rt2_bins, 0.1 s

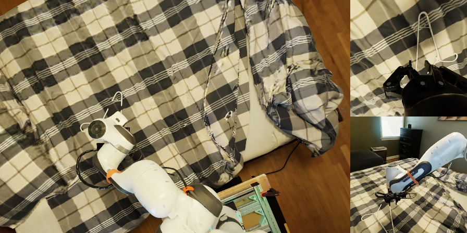R 616 327 106, -3 5 -100, 37 93 4, 46. Camera 536 47 1192, 4 -2 -100, -38 -93 0

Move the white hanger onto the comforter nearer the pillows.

0 128 128 128 128 128 128 120
